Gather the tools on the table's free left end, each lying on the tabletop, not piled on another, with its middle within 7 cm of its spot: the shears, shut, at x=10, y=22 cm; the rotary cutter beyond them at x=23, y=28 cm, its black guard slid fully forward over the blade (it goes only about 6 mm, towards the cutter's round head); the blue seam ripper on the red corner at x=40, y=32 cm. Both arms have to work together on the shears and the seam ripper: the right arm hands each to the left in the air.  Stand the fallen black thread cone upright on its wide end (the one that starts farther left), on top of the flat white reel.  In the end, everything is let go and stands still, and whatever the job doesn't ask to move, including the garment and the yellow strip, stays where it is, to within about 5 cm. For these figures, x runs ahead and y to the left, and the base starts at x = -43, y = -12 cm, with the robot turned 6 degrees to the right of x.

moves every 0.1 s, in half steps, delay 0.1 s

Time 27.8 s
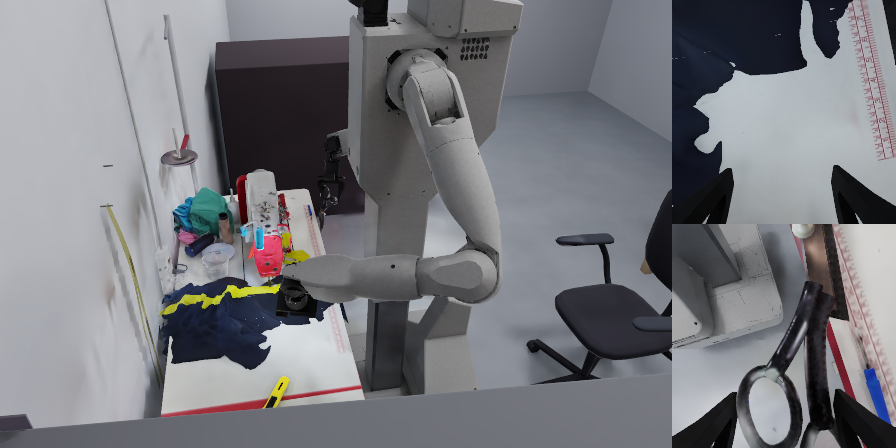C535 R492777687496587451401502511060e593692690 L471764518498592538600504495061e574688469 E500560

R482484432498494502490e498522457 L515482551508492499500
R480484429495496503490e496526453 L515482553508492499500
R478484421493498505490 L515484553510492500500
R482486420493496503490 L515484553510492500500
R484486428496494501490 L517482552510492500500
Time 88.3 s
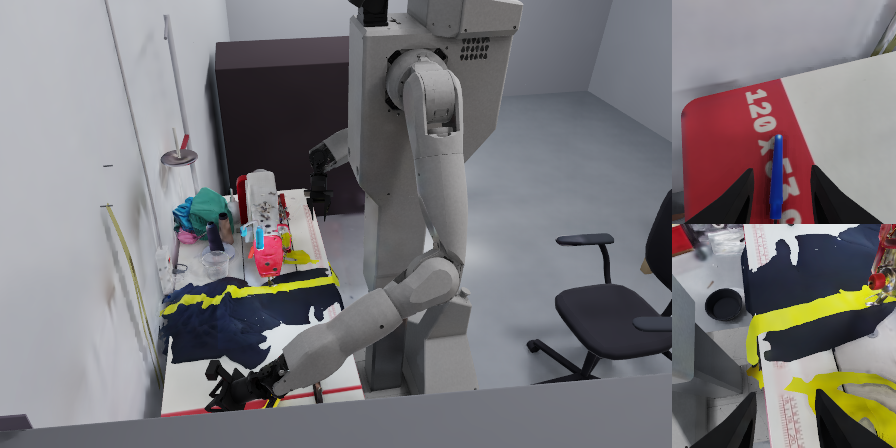C535 R483754622501568426400500499037e575689712 L419776453418556512514499599035e555706490 E500560

L505488497
L505498497
L504500499
hold
hold
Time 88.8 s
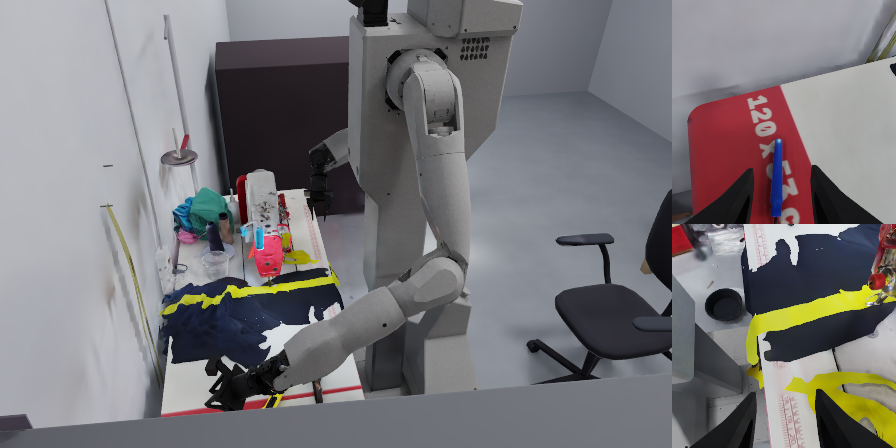C535 R483754622501568426400500499037e575689712 L419773453418556512514499599035e557705489 E500560

hold
hold
hold
hold
hold
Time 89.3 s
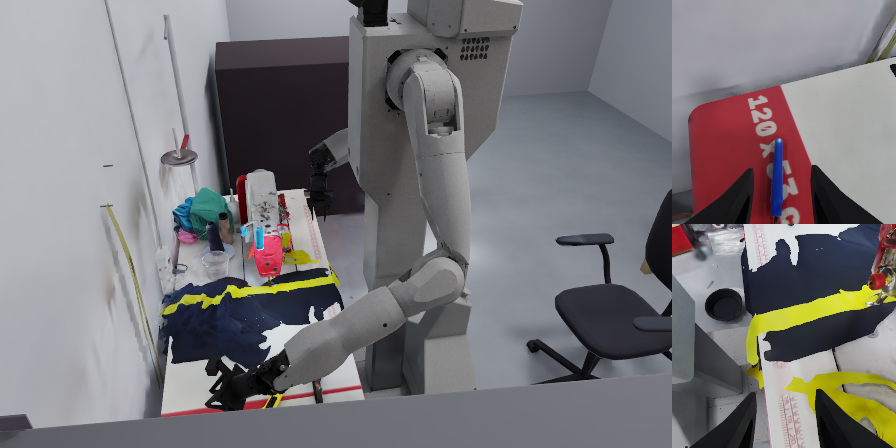C535 R483754622501568426400500499037e575689712 L419773453418556512514499599035e557705489 E500560

hold
hold
hold
hold
hold
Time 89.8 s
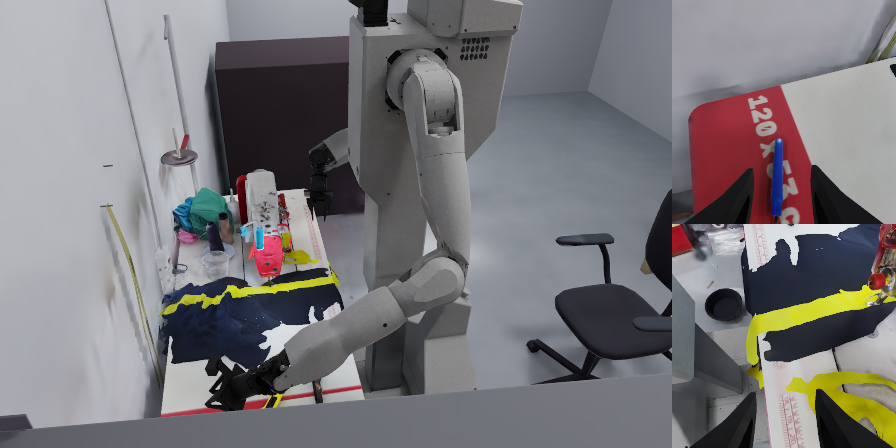C535 R483754622501568426400500499037e575689712 L419773453418556512514499599035e557705489 E500560

hold
hold
hold
hold
hold
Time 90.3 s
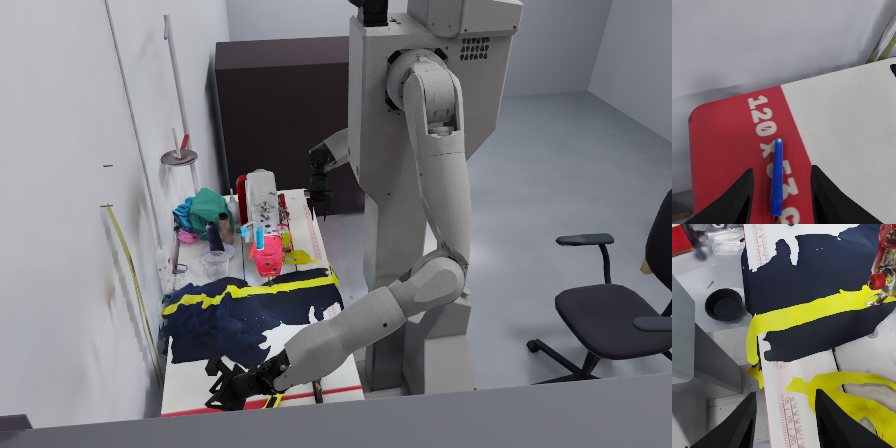C535 R483754622501568426400500499037e575689712 L419773453418556512514499599035e557705489 E500560

done
